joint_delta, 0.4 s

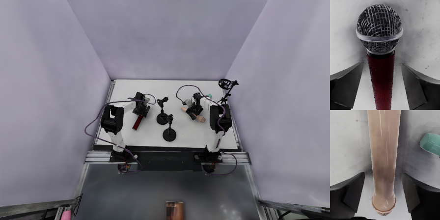R joints 9 111 71 -43 -7 -43, 344 -252 19, 11 16 -98, 79 -61 -1, 71. L joints -15 109 67 -33 2 6, 350 212 21, 26 -10 -96, -36 -93 0, 70. Camera -168 -9 978, 51 2 -86, 1 -100 -1

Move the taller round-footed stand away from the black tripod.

R500500500501501501495 L500500500501500498496
